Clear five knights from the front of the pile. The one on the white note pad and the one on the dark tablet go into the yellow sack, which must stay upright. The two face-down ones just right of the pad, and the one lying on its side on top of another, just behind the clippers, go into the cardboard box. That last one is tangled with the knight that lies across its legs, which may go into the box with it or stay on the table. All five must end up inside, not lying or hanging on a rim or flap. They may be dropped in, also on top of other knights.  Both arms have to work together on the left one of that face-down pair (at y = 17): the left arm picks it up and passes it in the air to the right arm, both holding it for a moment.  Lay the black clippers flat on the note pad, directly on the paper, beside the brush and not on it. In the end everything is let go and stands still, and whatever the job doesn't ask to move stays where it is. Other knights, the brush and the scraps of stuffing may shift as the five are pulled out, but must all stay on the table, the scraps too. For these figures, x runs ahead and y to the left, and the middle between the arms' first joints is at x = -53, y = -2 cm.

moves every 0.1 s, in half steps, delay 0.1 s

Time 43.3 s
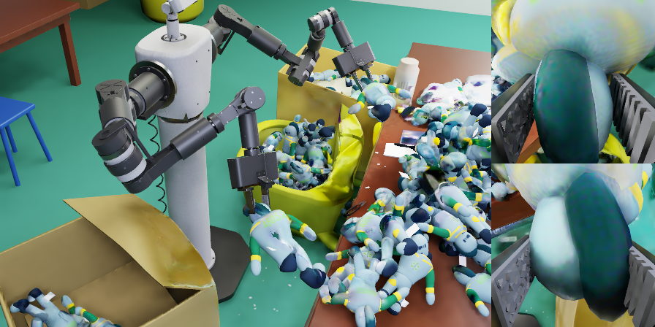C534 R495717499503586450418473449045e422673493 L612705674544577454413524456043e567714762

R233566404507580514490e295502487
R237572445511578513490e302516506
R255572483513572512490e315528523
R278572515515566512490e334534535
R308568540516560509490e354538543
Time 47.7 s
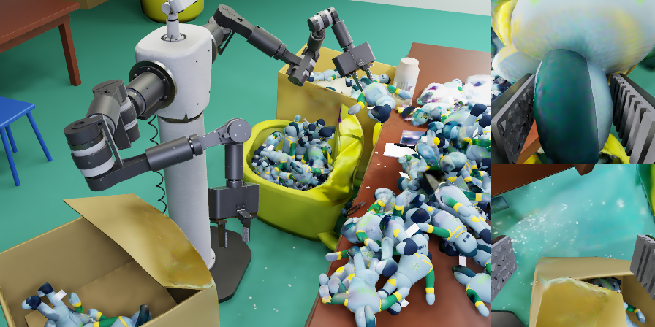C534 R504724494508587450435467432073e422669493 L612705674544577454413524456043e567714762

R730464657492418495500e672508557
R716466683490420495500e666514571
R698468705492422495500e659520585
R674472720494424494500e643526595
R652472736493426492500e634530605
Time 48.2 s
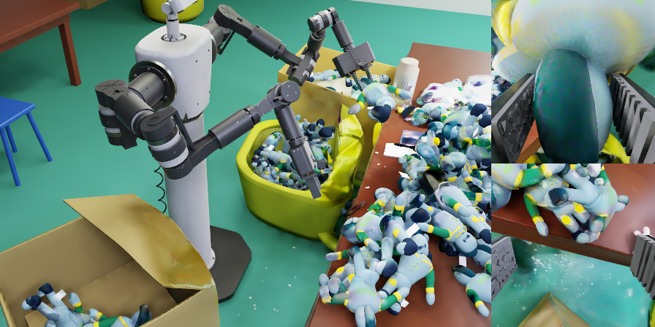C534 R559714540546581463496461408073e461672511 L612705674544577454413524456043e567714762

R626472741493430492500e619532612
R601472738495434491500e603534614
R580470733496440489500e588534613
R560472723496444489500e575532613
R540474705497450491500e560530606
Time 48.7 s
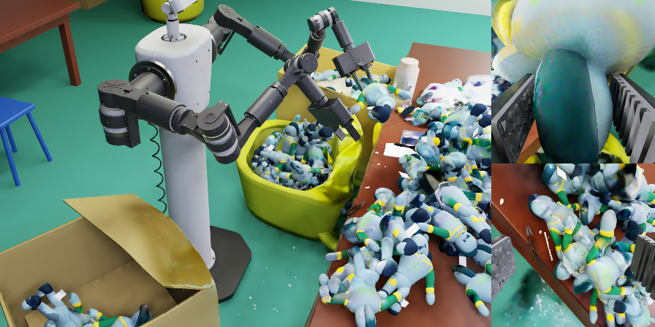C534 R585705599568573492543452424073e487680538 L612705674544577454413524456043e567714762

R523474687497456491500e550526601
R514474661499462492500e537522589
R508478638500468494500e528520577
R502482610500476494500e521516563
R498488577501484496500e512512545
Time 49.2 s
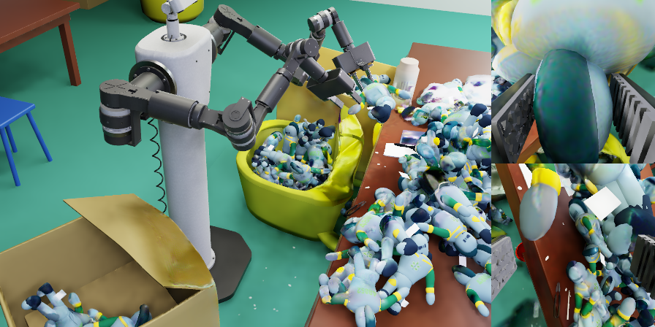C534 R589699638572568514561446442073e497685558 L612705674544577454413524456043e567714762

R497492546501490497500e508506527
R498498518e502502510
hold
hold
hold
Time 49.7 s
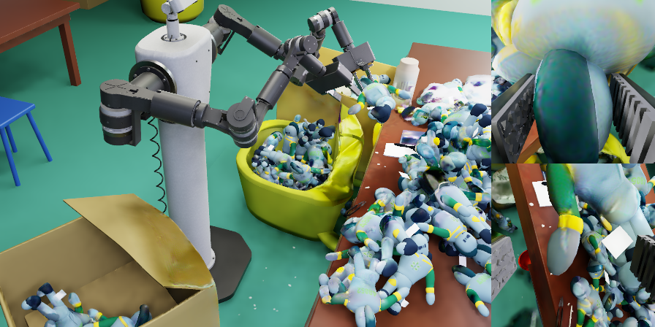C534 R589698643573567517563445445073e498687564 L612705674544577454413524456043e567714762

hold
R518514508e502506512
R555550523e507522536
R575582530e508536552
R556574526e506530545
R521538516e502514523
R502510506
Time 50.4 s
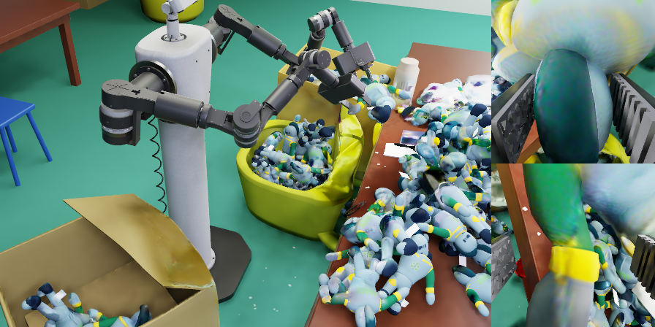C534 R602711648573567517563446444073e499692571 L612705674544577454413524456043e567714762

hold
hold
hold
R500500500500500500460
R500500500500500500460
R500500500500500500460
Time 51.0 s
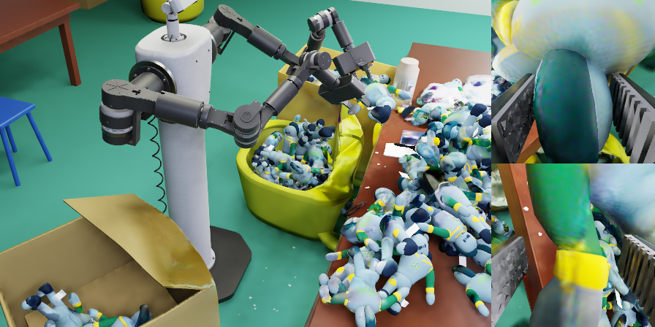C534 R602711649572567517563446444040e499692572 L613705674545577454414524455043e567714762

R500500500500500500461
R500500500500500500463
R500500500500500500463
R499500498500500500463
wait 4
L500500500500500500524
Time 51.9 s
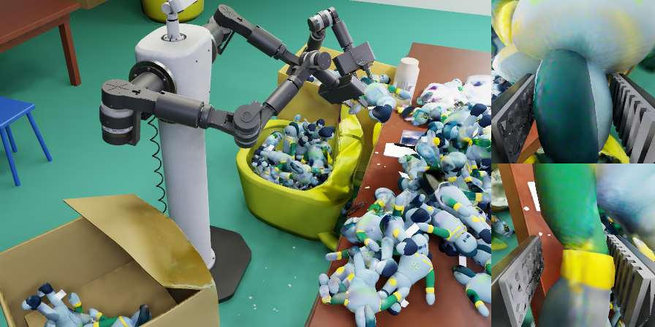C534 R602711649572567517563446444038e499692572 L613705674545577454414524456043e567714762

L500500500500500500524
L501500502499498503518
hold
hold
hold
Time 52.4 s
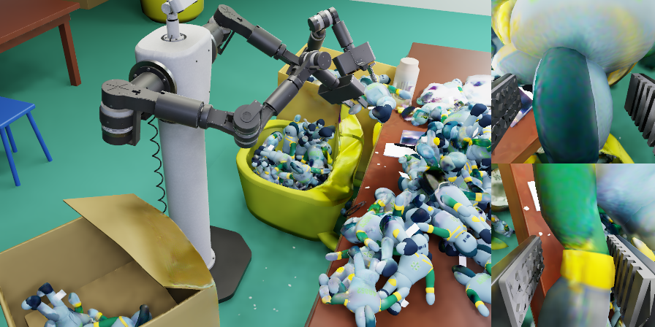C534 R602711649572567517563446444038e499691570 L612705674544577454413523456066e567714762

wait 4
R503472463
R504444424
R497432405507516502490
R487436407512526504490
R478444421514528503490
R474452435517532505490
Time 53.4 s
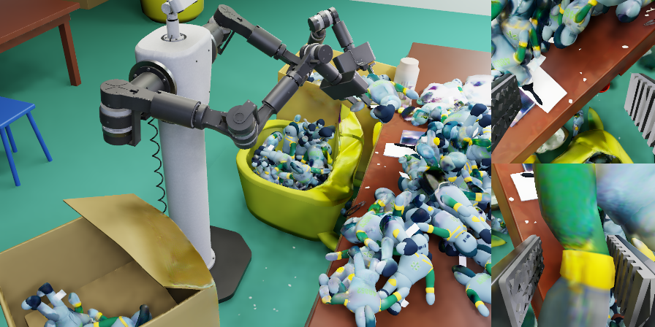C534 R599698629572568512556453432038e498686561 L612705674544577454413523456066e567714762

R472458442515532507490
R471456443515532507490
R471456443517532505490
R471456443517532505490
R471458444515532505490
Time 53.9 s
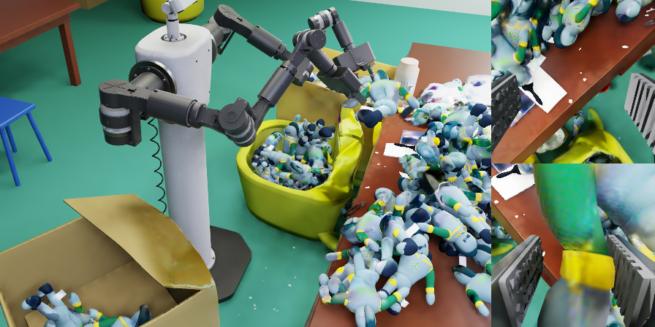C534 R591688613569573501534469411038e496680555 L612705674544577454413523456066e567714762

R471456443517532505490
R471456443517532506490
R471458443517532506490
R471456444517532505490
R471458444515532507490
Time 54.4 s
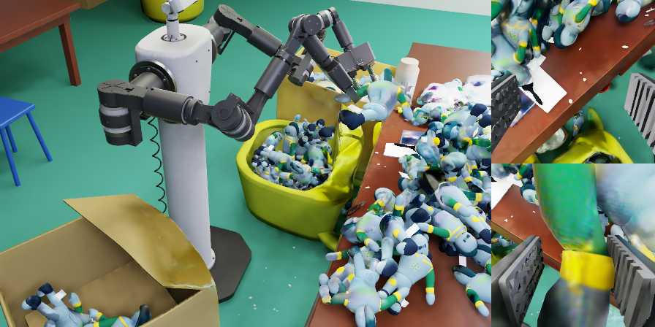C534 R583677598563577492506485401038e494673551 L612705674544577454413523456066e567714762

R471458444515532507490
R471456444517532505490
R484474468510518503490
R497490491
hold
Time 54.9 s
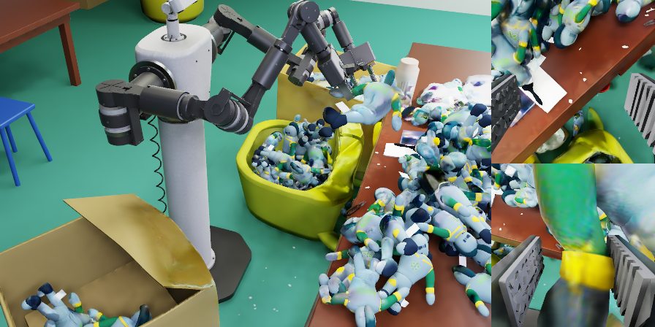C534 R577670588557581488486495401038e492668548 L612705674544577454413523456066e567714762

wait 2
R499502492500502500490e497502492
R495512468500508500490e491506476
R487524435503516501490e481510454
R479538401503524503490e469514433
R467554369504532505490e453518413
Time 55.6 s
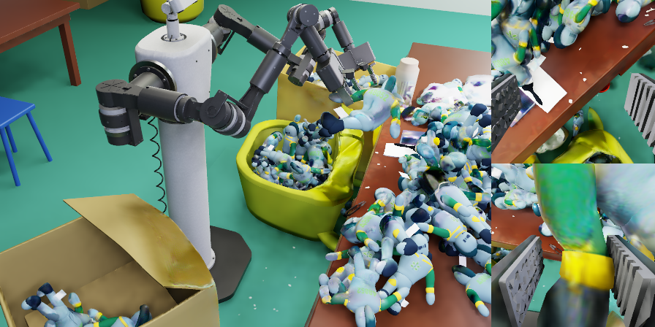C534 R575673576555582483475497403038e487669540 L612705674544577454413523456066e567714762

R453566347505536507490e440520399
R433578327503542509490e422524390
R410592311503548509490e404526384
R385604306502552512490e385526382
R357612307504556516490e368524388
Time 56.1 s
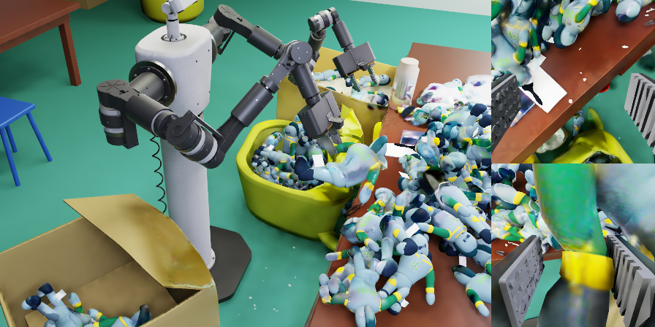C534 R556695533539587468439498420038e466675514 L612705674544577454413523456066e567714762

R329618311504560518490e349524395
R304620324504562518490e334522407
R279620344505564519490e321516423
R258616367504564522490e314512440
R247604396504562524490e314506461
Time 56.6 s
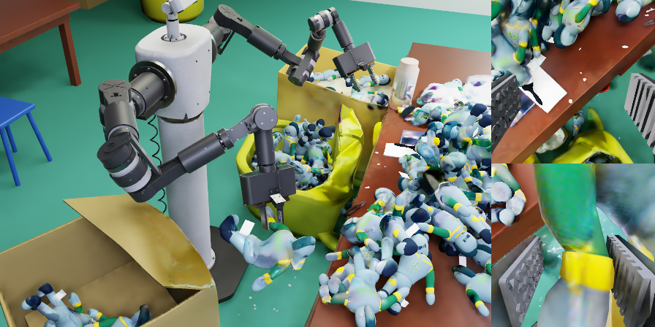C534 R504726492502592461407488466038e425679493 L612705674544577454413523456066e567714762

R239596425504562524490e314500480
R239584455504562524490e318496498
R252568484506558521490e331490515
R262554506506556521490e339486527
R283540524504552522490e360484536
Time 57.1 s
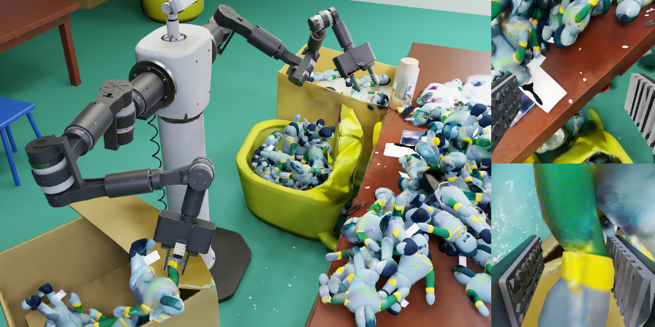C534 R440747483465591475407469517038e382678491 L612705674544577454413523456066e567714762

R311530535503546520490e378484540
R343520542504538516490e398484541
R375514541503530514490e418484538
R410508533503522509490e443488529
R448504521502514506490e464494519
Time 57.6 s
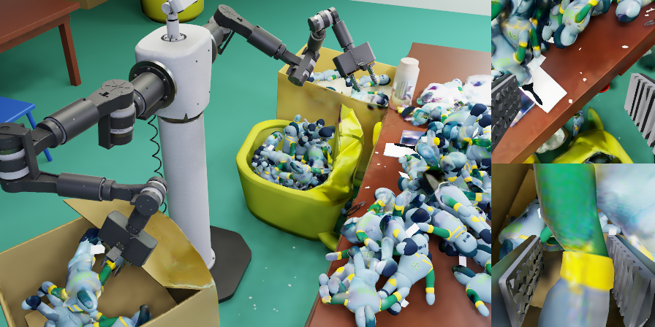C534 R403752493448585492422456544038e358675499 L612705674544577454413523456066e567714762

R479500508e486498507
R496500501
hold
hold
hold
R500500500500500500521
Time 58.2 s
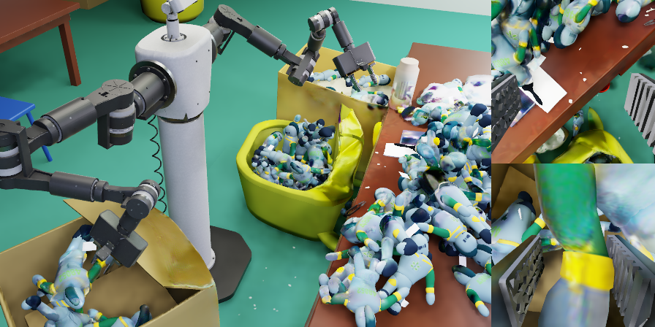C534 R399752494446584494424454546038e355675501 L612705674544577454413523456066e567714762

R500500500500500500521
R500500500500500500516
hold
hold
hold
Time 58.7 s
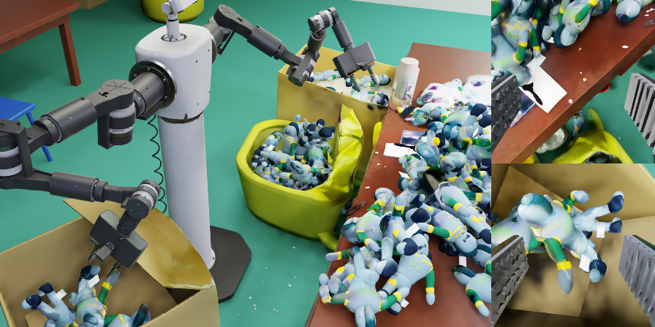C534 R399752494446584494424454546058e355675501 L612705674544577454413523456066e567714762

hold
hold
hold
hold
hold
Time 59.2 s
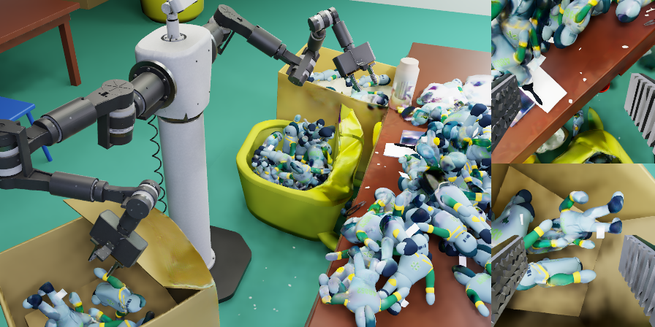C534 R399752494446584494424454546058e355675501 L612705674544577454413523456066e567714762

hold
hold
hold
hold
hold
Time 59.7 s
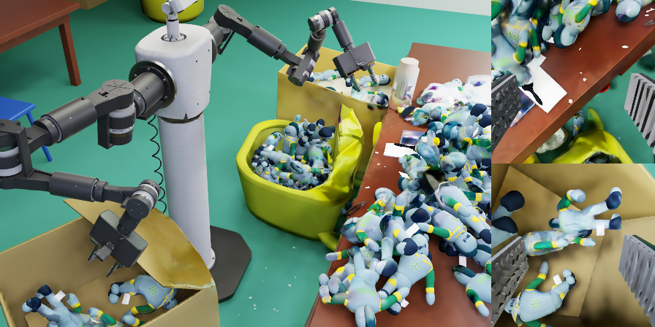C534 R399752494446584494424454546058e355675501 L612705674544577454413523456066e567714762

hold
hold
R504500499500498500500e502500499
R515502495501494497500e509502495
R533504490505488496500e519504489
R550504484506480494500e532506484
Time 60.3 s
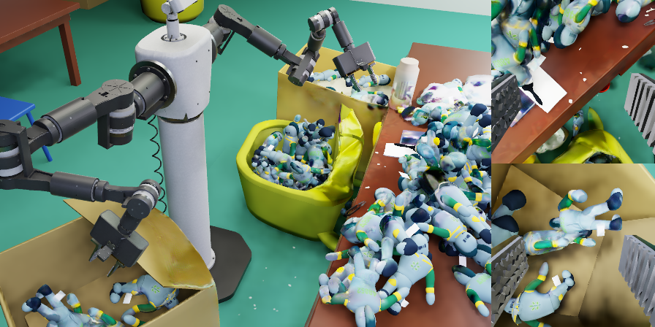C534 R402753494447585493421454542058e357675499 L612705674544577454413523456066e567714762

R565506480506474494500e541506479
R582506481508470493500e554508474
R599508481511466490500e564512472
R613510482513460489500e571514472
R627508488513454489500e583516472
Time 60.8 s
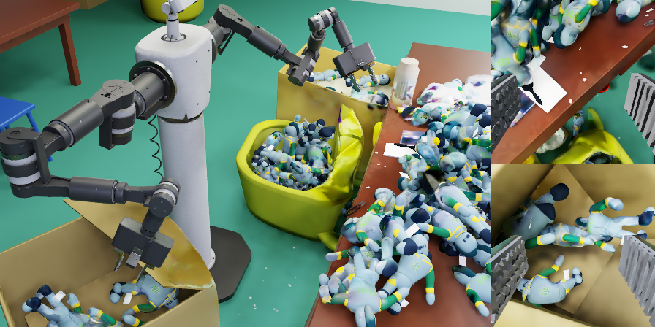C534 R424755488458590487410459511058e371678494 L612705674544577454413523456066e567714762

R638508494512452487500e589518476
R650508503514448486500e596522478
R657508515514444486500e605524483
R663508528514442486500e608526488
R669504538514440486500e615528494
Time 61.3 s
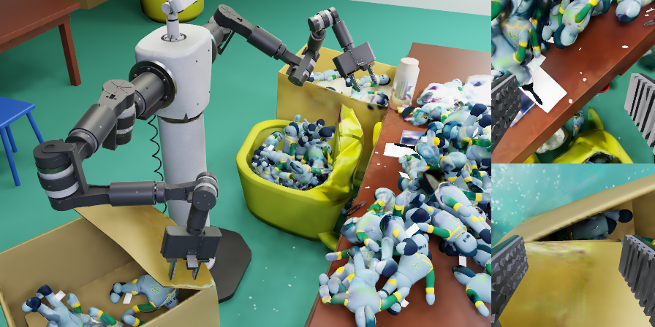C534 R464756489478596483413473460058e396683489 L612705674544577454413523456066e567714762

R674502552513438484500e618530502
R677502565513436484500e620532509
R674500579513434484500e621532518
R668498592513436483500e618532525
R663494602513436483500e616534532
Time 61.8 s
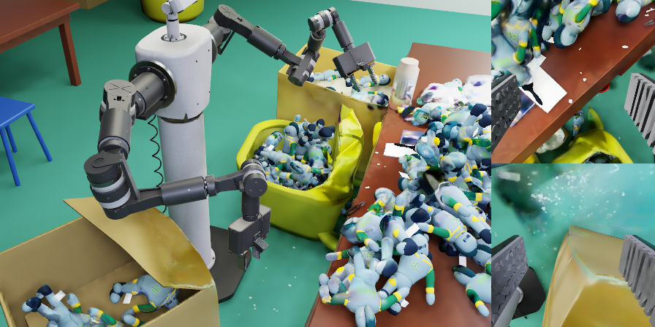C534 R510756506503599489450491414058e426691492 L612705674544577454413523456066e567714762

R656492613511436483500e615534541
R644490620510440481500e609532548
R635488625510442481500e602532552
R626486631508444482500e598530558
R612484632508446482500e590528561
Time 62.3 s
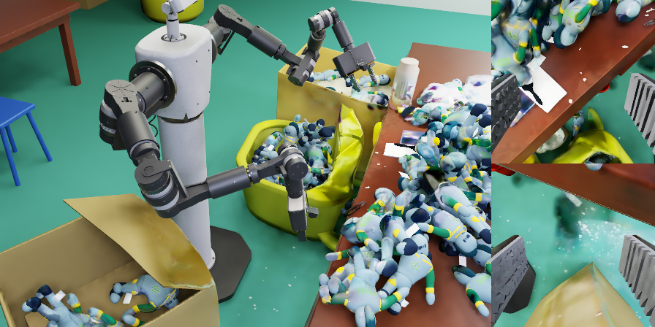C534 R548753536522597504505503400058e452699503 L612705674544577454413523456066e567714762

R601482631508450482500e580526562
R589482627508454482500e572524563
R575482619506458483500e564522560
R564482611505462483500e555520559
R557484605505466485500e550518556
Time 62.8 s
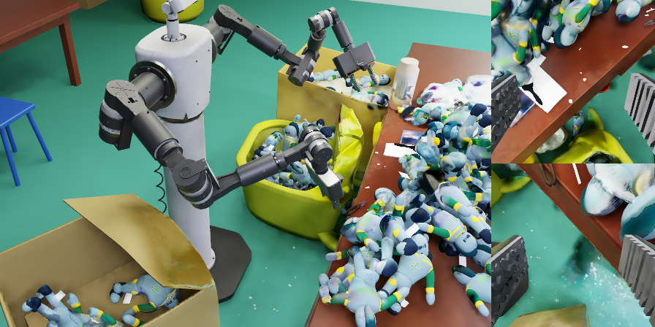C534 R570748567533592521547504412058e470705518 L612705674544577454413523456066e567714762

R546486592506472487500e542514551
R535486579505476490500e533512543
R524490561504482492500e526508535
R519492546502488493500e518506525
R511496524501494496500e509502514
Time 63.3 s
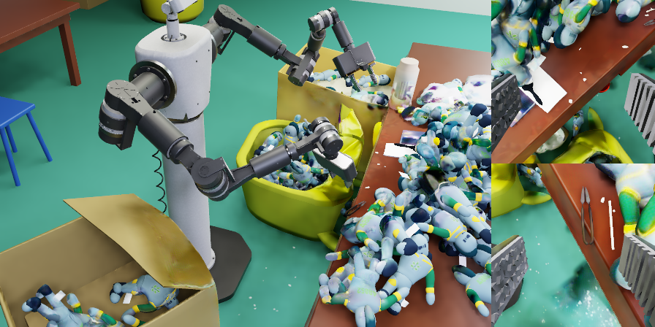C534 R579744585536588531564501423058e478708528 L612705674544577454413523456066e567714762

R504498511e505502507
hold
hold
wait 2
R516536496e504514511
R544620492e508548533
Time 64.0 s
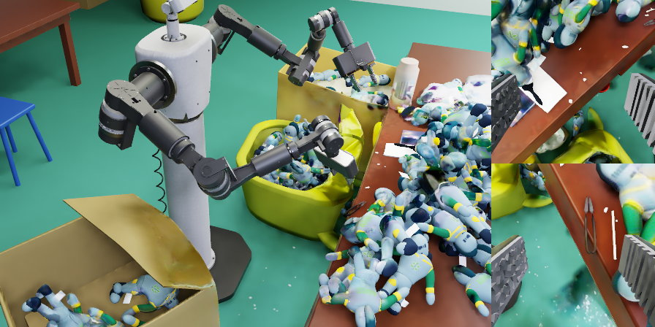C534 R582746586538587532564500424058e479710531 L612705674544577454413523456066e567714762

R550688490499500504500e508572552
R526668495500500506500e506560545
R505582502e502530523
R498520501
R501500502
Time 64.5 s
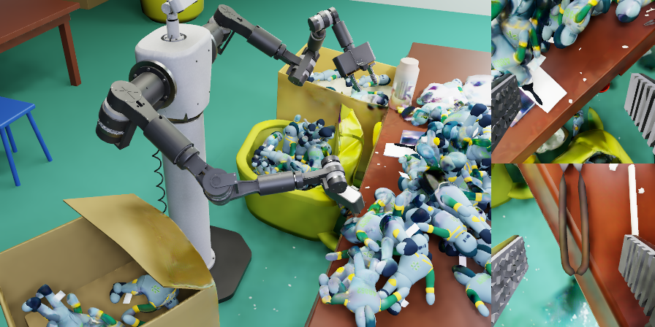C534 R588776583535588531564501424058e480720538 L612705674544577454413523456066e567714762

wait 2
R500502500
R500504500
R501504502
R501504502
R501504502
R501504502
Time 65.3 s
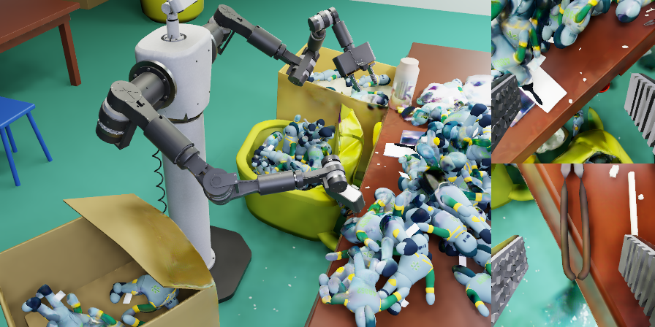C534 R589776584536588531565501424058e480720538 L612705674544577454413523456066e567714762

R503504501
R501506502
R501506502
R501506502
R501504502
R501504502
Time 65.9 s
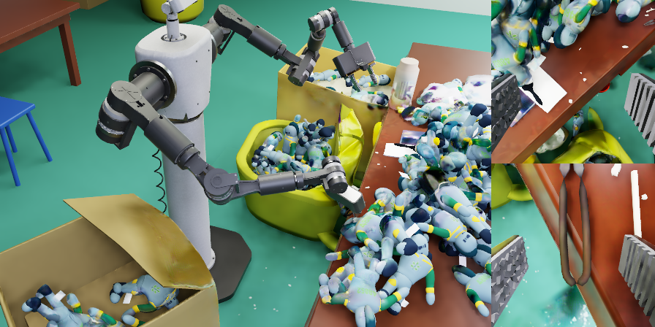C534 R589778585536588531565501424058e481721539 L612705674544577454413523456066e567714762

R501504502
R501504502
R501504502
R500506500
R500506500
